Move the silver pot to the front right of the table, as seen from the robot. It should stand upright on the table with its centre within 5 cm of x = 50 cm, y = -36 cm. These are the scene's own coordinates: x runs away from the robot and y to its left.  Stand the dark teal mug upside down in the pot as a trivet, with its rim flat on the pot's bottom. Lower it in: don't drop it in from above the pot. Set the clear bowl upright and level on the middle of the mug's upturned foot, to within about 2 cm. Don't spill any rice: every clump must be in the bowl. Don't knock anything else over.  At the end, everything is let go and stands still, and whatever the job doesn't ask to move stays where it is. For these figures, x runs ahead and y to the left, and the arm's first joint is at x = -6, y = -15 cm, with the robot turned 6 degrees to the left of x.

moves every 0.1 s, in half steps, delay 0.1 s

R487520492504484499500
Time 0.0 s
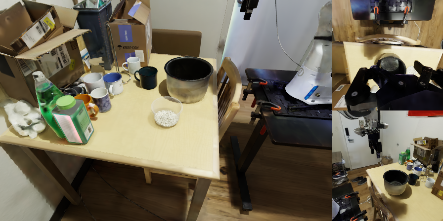C543 R575552438498600504485504401086e694472423

R475538483511468498500
R454568473519444500488
R439590466526428500488
R429606461530416502483
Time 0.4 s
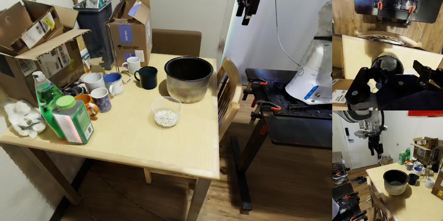C543 R570559434496599510506510401074e690471423

R425614458531408504492
R420622459530406506486
R419628460530406509493
R428634471524420511491
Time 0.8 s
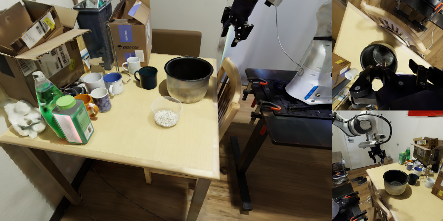C543 R559576428485597521547526416059e678468424

R439636480518434510500
R455618493510458505500
R466598503506474501500
R474560508503488501500
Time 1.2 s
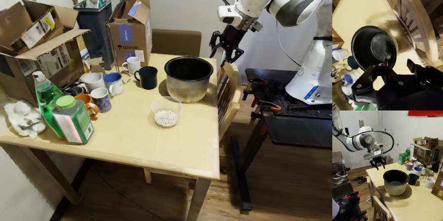C543 R552595426476594523567533434055e664467424

R480528506
R482504502
R484492501
R486490500
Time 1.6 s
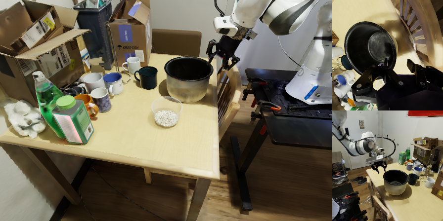C543 R552600426477595522570532436055e657467424

R487492502
R489494502
R492496503
hold
